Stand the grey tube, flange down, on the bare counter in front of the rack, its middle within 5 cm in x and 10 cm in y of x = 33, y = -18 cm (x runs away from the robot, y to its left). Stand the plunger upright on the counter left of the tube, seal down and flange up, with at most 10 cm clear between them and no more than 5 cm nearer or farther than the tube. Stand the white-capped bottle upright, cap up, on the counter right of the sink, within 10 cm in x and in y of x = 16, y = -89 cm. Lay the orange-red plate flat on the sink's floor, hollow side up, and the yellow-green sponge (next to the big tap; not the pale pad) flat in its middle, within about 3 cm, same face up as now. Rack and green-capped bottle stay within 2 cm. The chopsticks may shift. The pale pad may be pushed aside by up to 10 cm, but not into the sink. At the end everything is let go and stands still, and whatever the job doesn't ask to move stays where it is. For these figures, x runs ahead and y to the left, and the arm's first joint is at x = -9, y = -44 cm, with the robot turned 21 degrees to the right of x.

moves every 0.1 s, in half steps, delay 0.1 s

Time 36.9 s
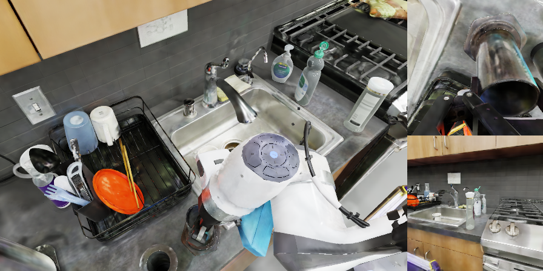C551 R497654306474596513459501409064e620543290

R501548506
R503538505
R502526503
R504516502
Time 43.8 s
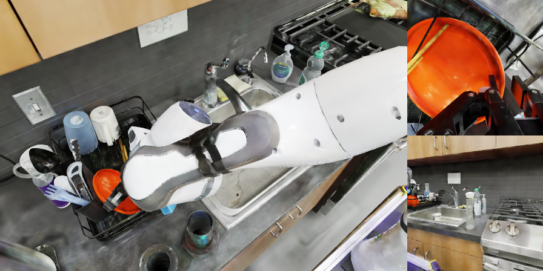C551 R441656318439577482474459412024e578556302

R486502499499498503478
R487504498501498502488
R488504500501498502495
R490504499500500500495
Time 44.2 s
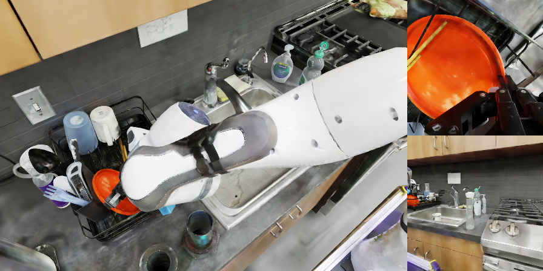C551 R440656318439577482475459412006e577557302

R493504500498500501495
R498504501
R501496502497500502495
R504488502494500506495
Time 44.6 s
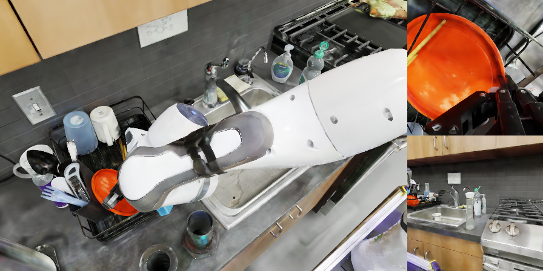C551 R439656317438576482475459412005e576557302

R504482502494500509495
R505478501493500511495
R505472501494500513495
R507466500494500513495
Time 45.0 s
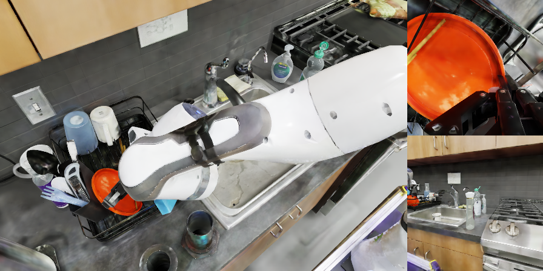C551 R439656318436574480476456414005e576557303

R507458500494500513495
R506452499494500513495
R504442495495498515495
R505434492493498516495
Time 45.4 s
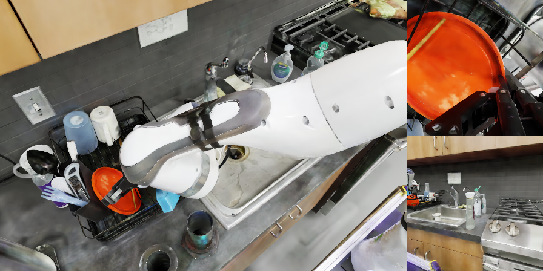C551 R438654319431569478478451416005e577557305

R509434492494496513495
R514434492493496511495
R526432496494496506495
R537430499497496502495
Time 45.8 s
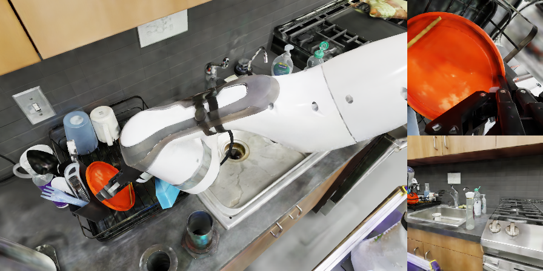C551 R437646319426564477481448417005e580555305

R561420505501496495495
R584414508503496486495
R602410511505496481495
R614410510505498478495
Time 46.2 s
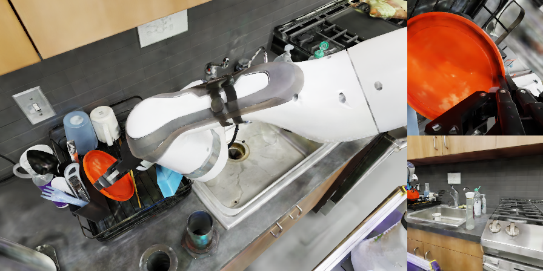C551 R439636321426564478482450415005e586552304

R607428507504498479495
R601446504502500480495
R580472501500500484495
R562492498499500487495
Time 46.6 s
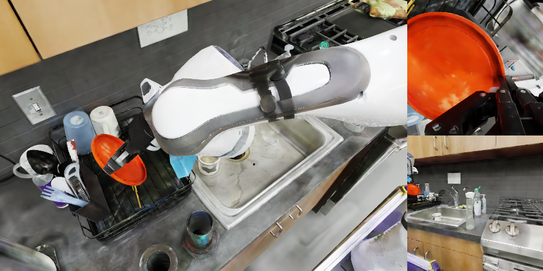C551 R448624323430569480479454414005e597547301

R549504496498500489495
R542510496497500490495
R537508496497498490495
R536504497498498492495
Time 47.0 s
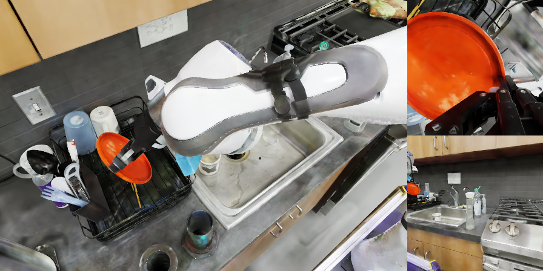C551 R451623323432570480478455414005e600546300

R531498497499500494495
R524496497
R515496493
R506498494
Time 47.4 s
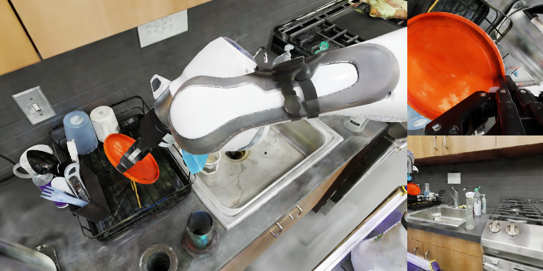C551 R455624323434572480477455414005e602545300

hold
R495502499
R493504500
R493502500
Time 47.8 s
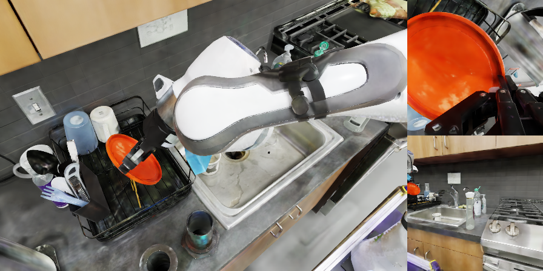C551 R456623323434572479477455414005e604545299

R492502502
R492502502
R493502504
R492502502
R492502502
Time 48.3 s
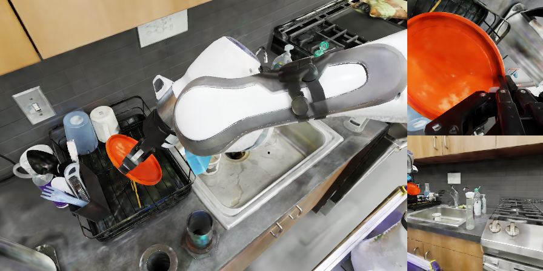C551 R456623322434572479477455414005e604545299

R492500502
R492498502
R492496502
R494496501
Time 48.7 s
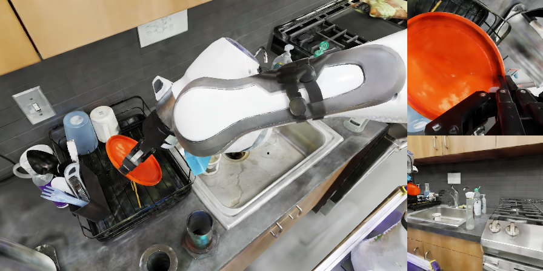C551 R456624322434573479477455414005e603545299

R497498502
hold
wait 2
R526504505504500491495
R551508511507502481495
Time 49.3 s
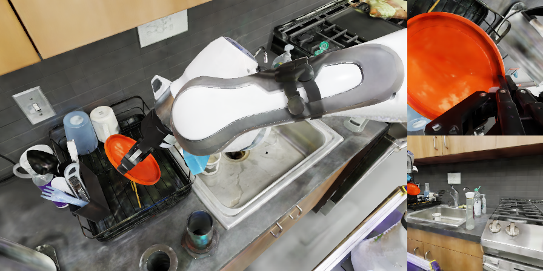C551 R455624323434573479477455414005e603545300

R599516517514504466495
R645522520518506452495
R687524523520508441495
R710524527522510435495
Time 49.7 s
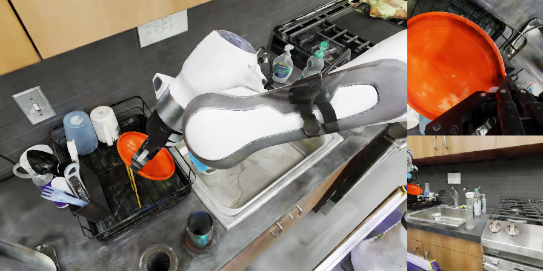C551 R464627326447584487470467410005e607544299

R712532530521510438495
R705544530522512440495
R687566531520510448495
R672584534518510452495
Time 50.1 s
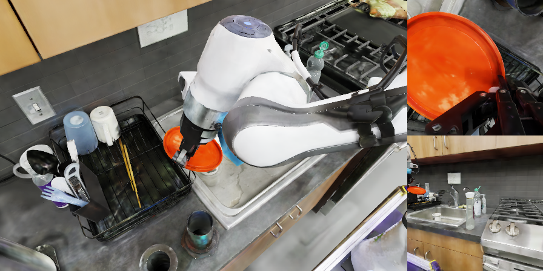C551 R489631332474596499460488409005e617543295

R654608538516508460495
R640624542513506467495
R625638544509506473495
R611646548508504479495
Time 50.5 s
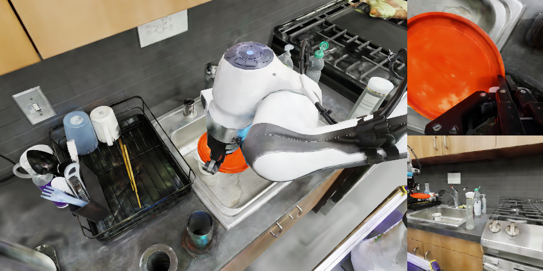C551 R509646338493599507457503410005e620542294

R596654550507504481495
R588660552507504484495
R572658550506504487495
R561652547505504490495
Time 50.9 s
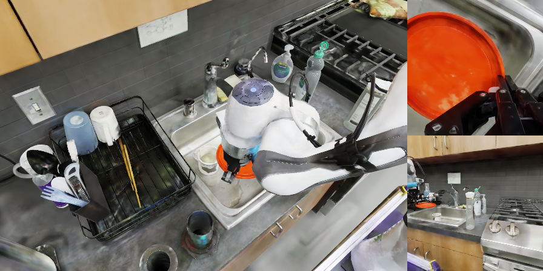C551 R521668346501599511456511411005e614543298

R548646544502504492495
R538644543501504495495
R528642542
R523640542
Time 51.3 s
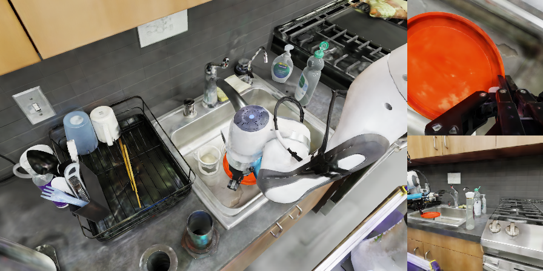C551 R527689353505599514456514411005e602546307

R517624536
R511608533
R504582526
R501560518
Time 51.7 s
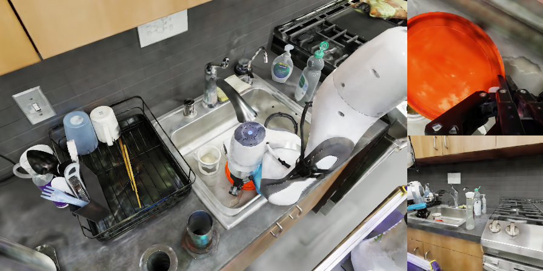C551 R529707358505599513456514411005e590553318

R501544509
R500534504
R502522499
R503512498
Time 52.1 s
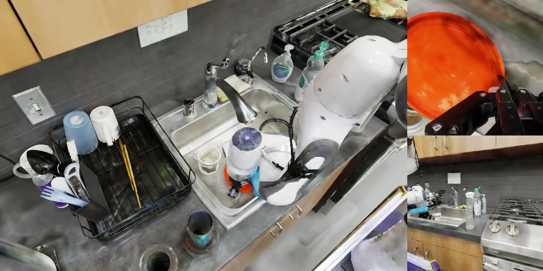C551 R529715360506599513456514411005e584557323

R503504498
R506500499
R506500499
R506500499
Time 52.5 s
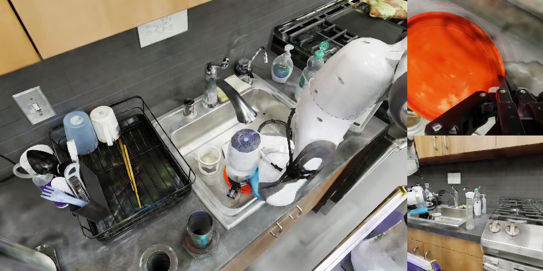C551 R529716360506599513456514412005e583558323

R505500497
R505500497
R505500497
R505500497
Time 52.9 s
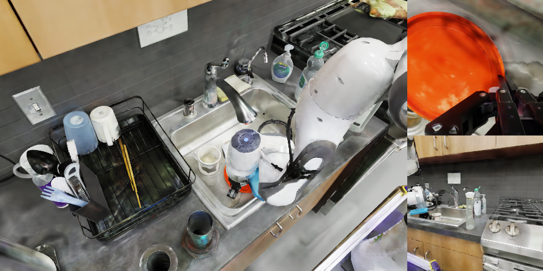C551 R529716360506599513455514412005e583558323

R505500497
R505500497
R505500497
R503498498
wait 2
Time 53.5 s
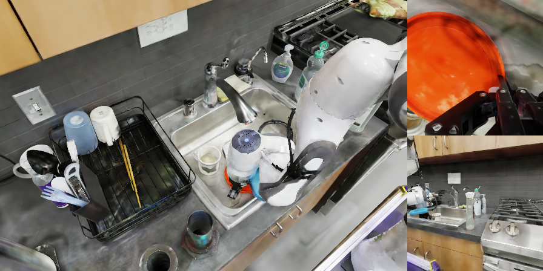C551 R530716359506599513455514412005e583558323

hold
R499496498500500500515
R499496498500500500515
R500496500500500500514
R500496500
